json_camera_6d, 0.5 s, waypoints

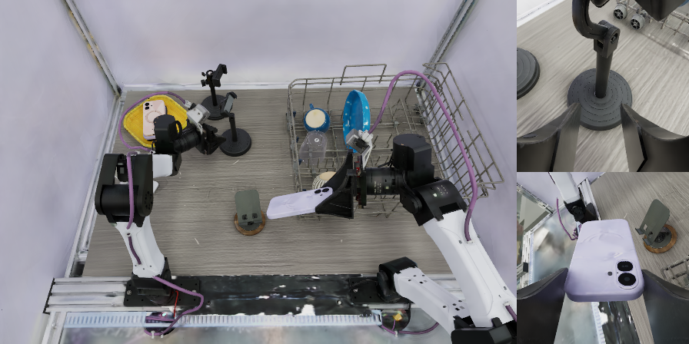R 143 55 744, -96 3 28, 24 -44 87, 76. L -128 -122 1072, 75 -44 50, 65 63 -42, 42. Camera 968, -1 -50 -87
{"right": {"position": [0.143, 0.055, 0.744], "rotation": [-0.150, -0.898, -0.414, 0.242, -0.439, 0.865], "gripper": 0.076}, "left": {"position": [-0.128, -0.122, 1.072], "rotation": [0.128, -0.641, -0.756, 0.651, 0.630, -0.424], "gripper": 0.042}}

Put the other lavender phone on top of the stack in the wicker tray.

{"right": {"position": [0.103, -0.027, 0.825], "rotation": [-0.326, -0.642, -0.694, 0.042, -0.743, 0.667], "gripper": 0.035}, "left": {"position": [-0.135, -0.031, 0.972], "rotation": [0.204, -0.695, -0.690, 0.470, 0.688, -0.553], "gripper": 0.064}}
